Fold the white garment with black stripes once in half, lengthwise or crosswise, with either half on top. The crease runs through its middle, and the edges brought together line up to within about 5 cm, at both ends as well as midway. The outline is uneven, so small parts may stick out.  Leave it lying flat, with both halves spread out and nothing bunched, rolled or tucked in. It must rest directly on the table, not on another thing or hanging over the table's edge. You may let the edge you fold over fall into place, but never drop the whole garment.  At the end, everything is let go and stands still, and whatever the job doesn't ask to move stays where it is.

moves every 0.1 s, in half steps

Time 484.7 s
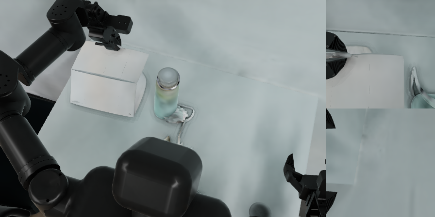C559 R603765376507526596600498493094e556788260 L459779482528594520472528408009e401723393

L505528515502502499492
L503528516
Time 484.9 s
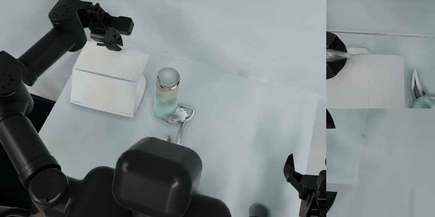C559 R603765376507526596600498493094e556788260 L460781484529594521471529409009e403724394

L498518509
L502518508
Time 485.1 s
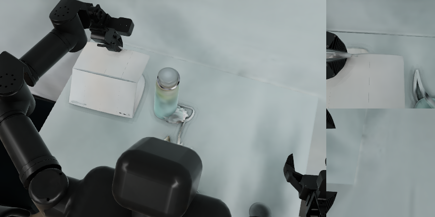C559 R603765376507526596600498493094e556788260 L460784485529594521471529409009e404725394

L503522510
L503530510
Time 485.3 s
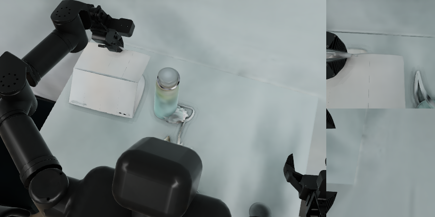C559 R603765376507526596600498493094e556788260 L460786486529593521471529409009e405726395

L503530510
L503528510
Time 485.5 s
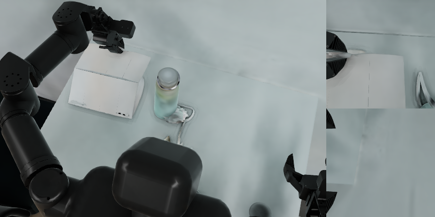C559 R603765376507526596600498493094e556788260 L461788487529593521471529409009e406726395

L503526510
L500524508
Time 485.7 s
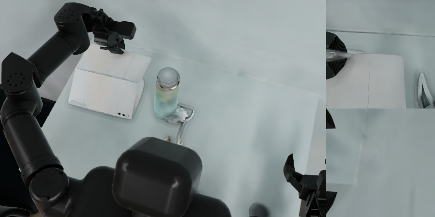C559 R603765376507526596600498493094e556788260 L461791488529594521471529409009e408728396

L500522508
L500520508
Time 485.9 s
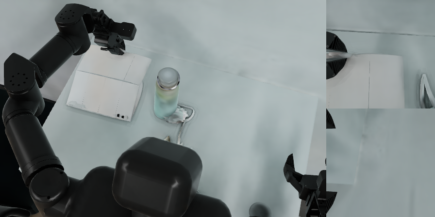C559 R603765376507526596600498493094e556788260 L461793489529594521471529409009e409728397

L502514506e505496503
L501514504e502496501
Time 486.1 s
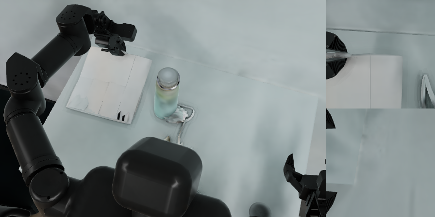C559 R603765376507526596600498493094e556788260 L461795489529594520471529409009e410728397

L499510504
L501512504502500499492
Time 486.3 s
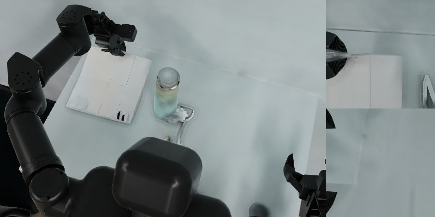C559 R603765376507526596600498493094e556788260 L461796489529594521471529409009e411728397

L501512502
L501512502
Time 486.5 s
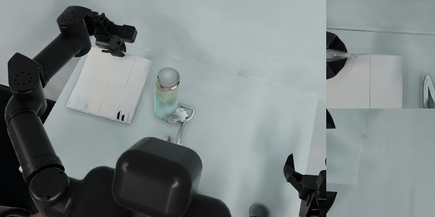C559 R603765376507526596600498493094e556788260 L461797490529593521471530409009e411729397

L501510502
L501510502
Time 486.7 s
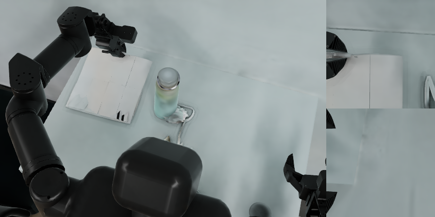C559 R603765376507526596600498493094e556788260 L461798490529593521471530409009e411729397

L501510502
L501508502
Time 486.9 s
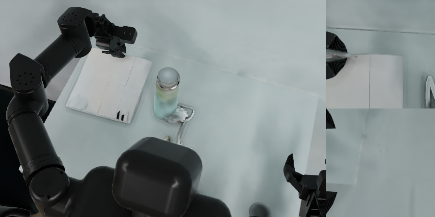C559 R603765376507526596600498493094e556788260 L461799490529593521471529409009e412730397

L501508502
L501508502
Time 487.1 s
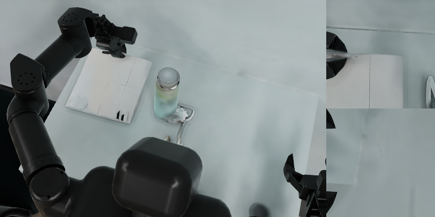C559 R603765376507526596600498493094e556788260 L461800490529593521471529409009e412730398

L501508502
L501508502
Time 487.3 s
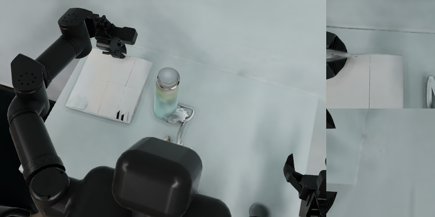C559 R603765376507526596600498493094e556788260 L462800490529593521471529409009e412730398

L501508502
L501508502
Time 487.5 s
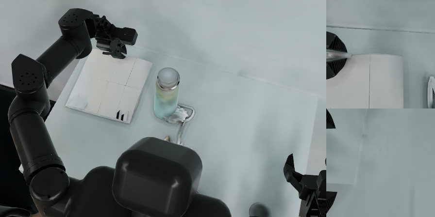C559 R603765376507526596600498493094e556788260 L462801490529593521471529409009e413731398

L501506502
L501506502
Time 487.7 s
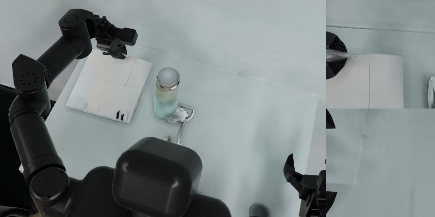C559 R603765376507526596600498493094e556788260 L462801490529593521471529409009e413731398

L501506502
L502506501
